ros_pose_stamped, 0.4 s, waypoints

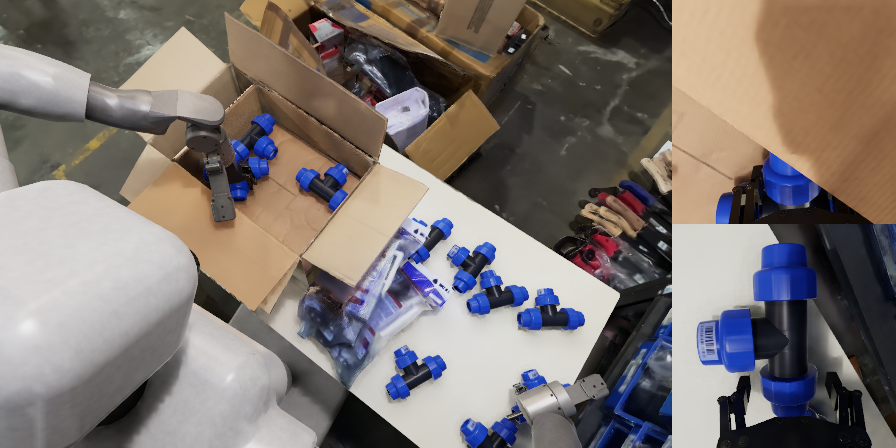R 269 -588 43, 7 -31 -95, -62 -76 20, 72. L 351 234 189, 1 -1 -100, -62 78 -1, 55. Camera 108 -176 1058, 30 18 -94, 50 -86 0
right_pose: {position: {x: 0.2690, y: -0.5885, z: 0.0426}, orientation: {x: 0.933, y: -0.322, z: 0.085, w: 0.135}}
right_gripper: {position: 0.0717}
left_pose: {position: {x: 0.3509, y: 0.2335, z: 0.1895}, orientation: {x: -0.329, y: 0.944, z: -0.004, w: 0.002}}
left_gripper: {position: 0.0549}

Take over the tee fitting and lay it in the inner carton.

right_pose: {position: {x: 0.2682, y: -0.5921, z: 0.0331}, orientation: {x: 0.934, y: -0.319, z: 0.085, w: 0.135}}
right_gripper: {position: 0.0307}
left_pose: {position: {x: 0.3504, y: 0.2346, z: 0.1817}, orientation: {x: -0.332, y: 0.943, z: 0.001, w: 0.003}}
left_gripper: {position: 0.0699}
